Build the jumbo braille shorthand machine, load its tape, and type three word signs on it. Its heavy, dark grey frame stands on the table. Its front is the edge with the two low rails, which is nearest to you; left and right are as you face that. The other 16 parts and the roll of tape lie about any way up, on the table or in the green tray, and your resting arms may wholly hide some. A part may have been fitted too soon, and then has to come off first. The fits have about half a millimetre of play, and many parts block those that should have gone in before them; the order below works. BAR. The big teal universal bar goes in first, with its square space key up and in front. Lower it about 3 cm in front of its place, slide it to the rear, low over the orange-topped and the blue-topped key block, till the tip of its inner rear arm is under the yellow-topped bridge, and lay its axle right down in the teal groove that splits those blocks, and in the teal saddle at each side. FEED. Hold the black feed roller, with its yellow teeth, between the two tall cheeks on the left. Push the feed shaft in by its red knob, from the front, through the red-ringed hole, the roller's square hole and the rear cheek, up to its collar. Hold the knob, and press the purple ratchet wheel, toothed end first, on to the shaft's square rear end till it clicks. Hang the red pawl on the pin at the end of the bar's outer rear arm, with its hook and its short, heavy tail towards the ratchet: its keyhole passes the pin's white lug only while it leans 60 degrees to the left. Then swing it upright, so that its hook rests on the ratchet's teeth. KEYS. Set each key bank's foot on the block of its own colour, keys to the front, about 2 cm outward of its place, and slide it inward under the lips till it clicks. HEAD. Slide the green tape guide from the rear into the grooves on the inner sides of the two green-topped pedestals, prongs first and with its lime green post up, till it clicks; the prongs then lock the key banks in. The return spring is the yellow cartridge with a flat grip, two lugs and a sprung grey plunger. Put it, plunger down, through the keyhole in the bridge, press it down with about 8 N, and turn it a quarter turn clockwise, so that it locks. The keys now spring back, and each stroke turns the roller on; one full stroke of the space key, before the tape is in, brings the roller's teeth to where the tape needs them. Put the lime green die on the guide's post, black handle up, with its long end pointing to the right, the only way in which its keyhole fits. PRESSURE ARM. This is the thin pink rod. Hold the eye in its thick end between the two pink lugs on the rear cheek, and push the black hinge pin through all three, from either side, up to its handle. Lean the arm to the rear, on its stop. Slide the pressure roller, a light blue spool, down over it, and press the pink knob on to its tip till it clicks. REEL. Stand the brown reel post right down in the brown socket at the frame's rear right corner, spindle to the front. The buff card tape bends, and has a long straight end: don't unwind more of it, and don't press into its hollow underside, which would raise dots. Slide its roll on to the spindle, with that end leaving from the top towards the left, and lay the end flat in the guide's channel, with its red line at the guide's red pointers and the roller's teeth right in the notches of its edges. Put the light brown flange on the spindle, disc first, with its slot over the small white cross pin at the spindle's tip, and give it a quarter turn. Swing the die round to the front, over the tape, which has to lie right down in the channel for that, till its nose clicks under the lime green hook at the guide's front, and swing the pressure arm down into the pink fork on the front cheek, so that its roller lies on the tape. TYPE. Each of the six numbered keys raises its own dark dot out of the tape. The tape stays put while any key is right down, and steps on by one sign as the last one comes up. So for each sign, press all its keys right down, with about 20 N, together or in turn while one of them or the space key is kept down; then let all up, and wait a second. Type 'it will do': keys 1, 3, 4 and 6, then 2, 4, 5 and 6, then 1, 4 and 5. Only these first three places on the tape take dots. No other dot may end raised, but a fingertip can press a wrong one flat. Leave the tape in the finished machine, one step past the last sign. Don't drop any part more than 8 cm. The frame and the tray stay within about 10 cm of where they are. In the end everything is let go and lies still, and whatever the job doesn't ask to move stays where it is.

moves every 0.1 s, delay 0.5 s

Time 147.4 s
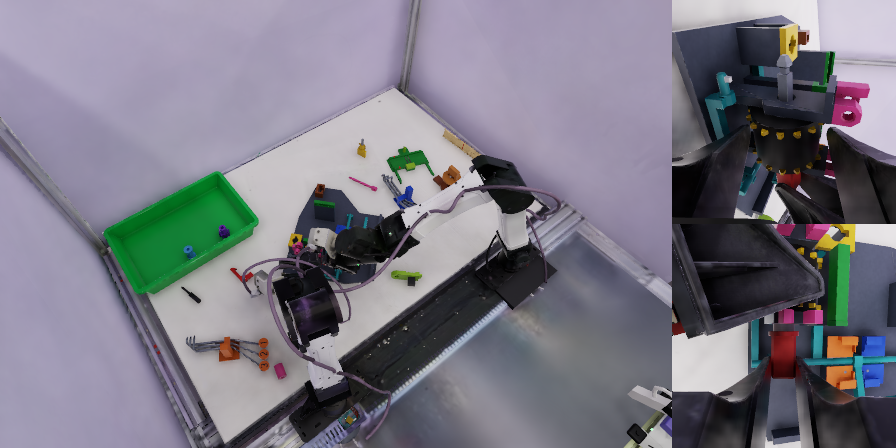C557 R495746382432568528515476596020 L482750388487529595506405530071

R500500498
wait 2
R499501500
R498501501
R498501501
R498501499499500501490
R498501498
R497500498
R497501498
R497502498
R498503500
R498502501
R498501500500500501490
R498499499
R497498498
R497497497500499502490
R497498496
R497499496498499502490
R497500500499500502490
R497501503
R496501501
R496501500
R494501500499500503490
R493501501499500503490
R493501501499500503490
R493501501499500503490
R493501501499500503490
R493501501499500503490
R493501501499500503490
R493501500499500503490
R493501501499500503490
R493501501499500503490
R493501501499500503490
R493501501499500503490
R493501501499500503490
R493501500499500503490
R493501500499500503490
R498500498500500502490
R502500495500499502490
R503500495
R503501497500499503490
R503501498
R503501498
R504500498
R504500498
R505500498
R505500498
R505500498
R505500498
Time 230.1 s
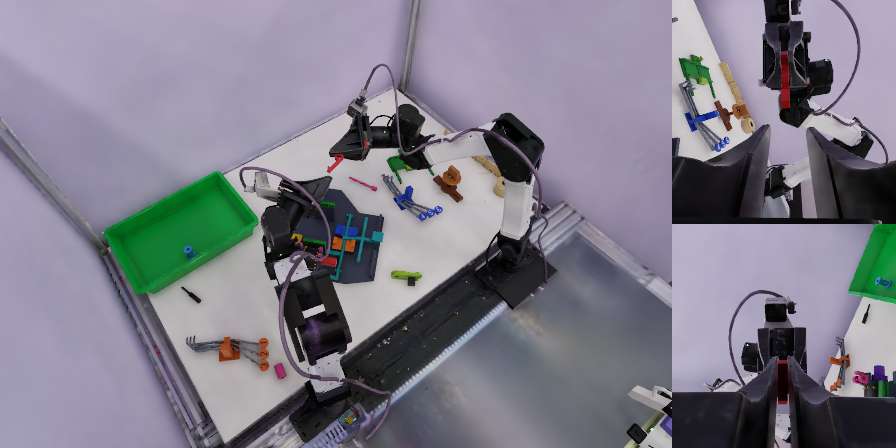C557 R495689431403483485480595523007 L494695410540488591521405478035

hold
hold
L502499502
L503498504500499501500
L505498507
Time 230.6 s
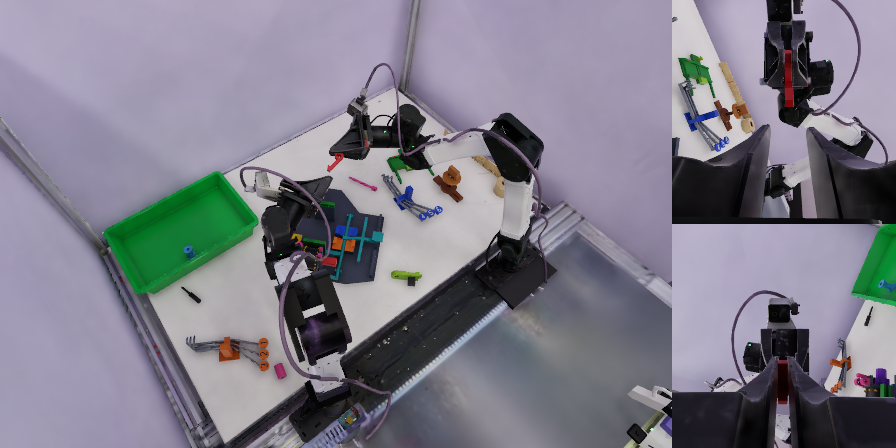C557 R495688430403481485478595524007 L494695410540488591521405478035

L504499509
L504501513
L503503516497498500500
L503505518496498499500
L503507518496498499500
L502507515496498499500
L501507513496498499500
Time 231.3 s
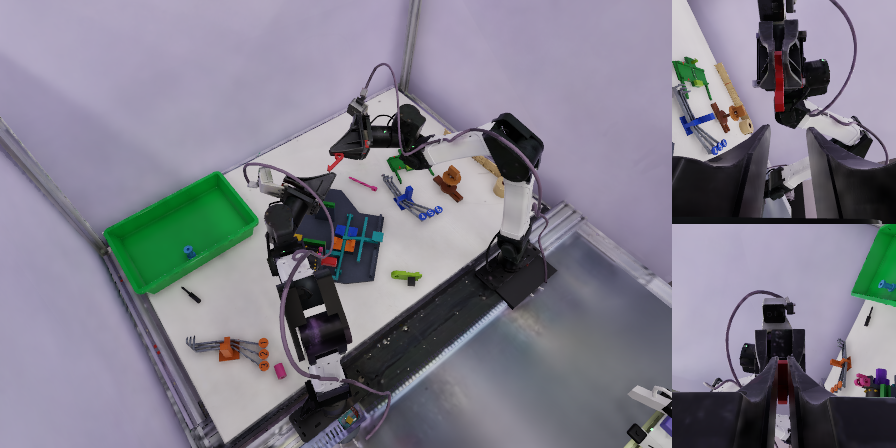C557 R495688430403481485478595524007 L496693412541486590522406476035

L499507509497498500500
L498507506497498500500
L497507504497498500500
L498508503497499500500
L498507503497499499500
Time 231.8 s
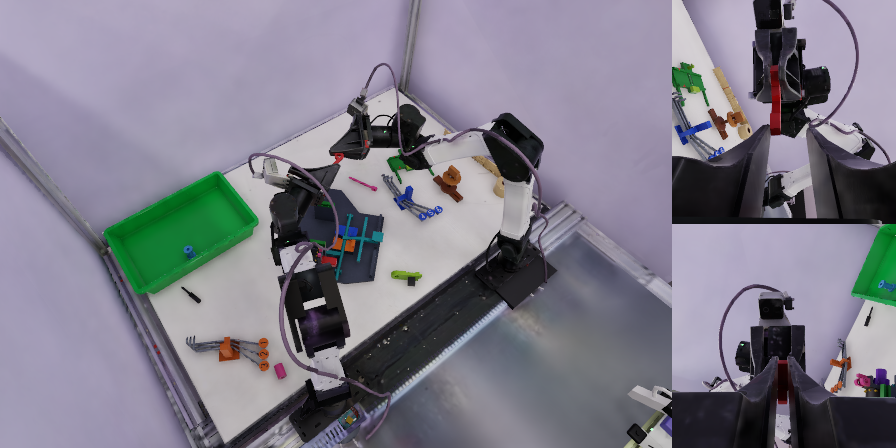C557 R495688430403481485478595524007 L499692417541487590522406476035

L498507502
L498506502
L499504501
L499503501
L500501500
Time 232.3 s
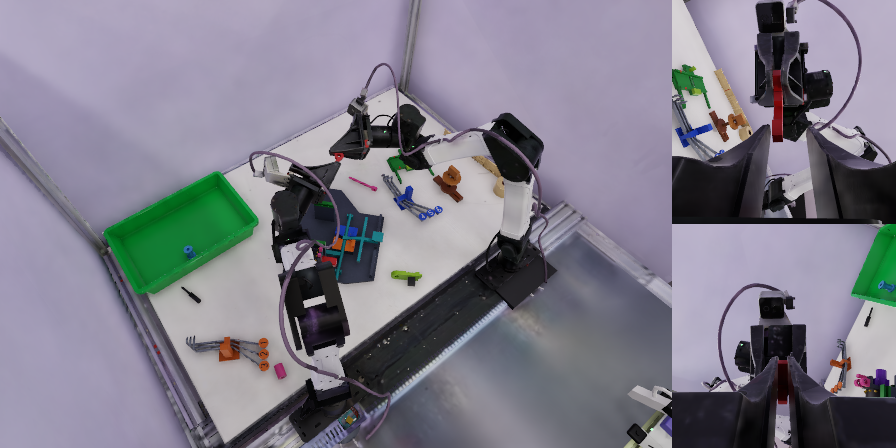C557 R495688431403481485478595524007 L499692419540487591523406477035

hold
hold
hold
L500500499500500500465
L500500499500500501465
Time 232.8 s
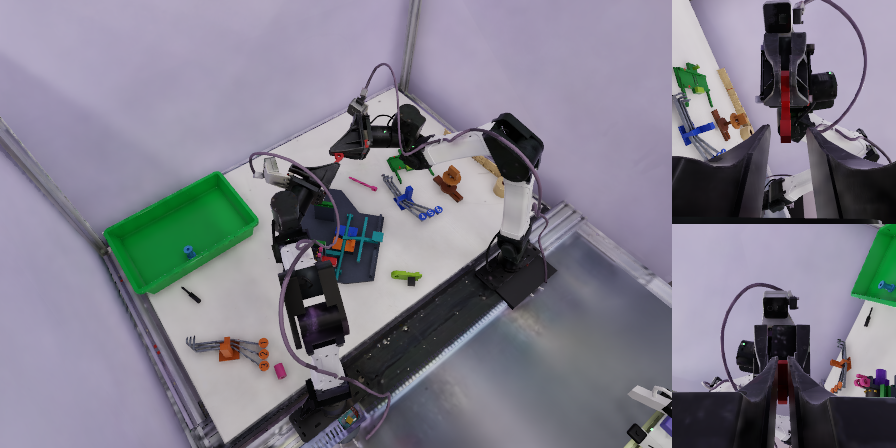C557 R495688431403481485478595524007 L498693419539489591522405479035

L500500499500500500476
L500499499500500500493
L500500499500500500493
L500499499500500500493
hold
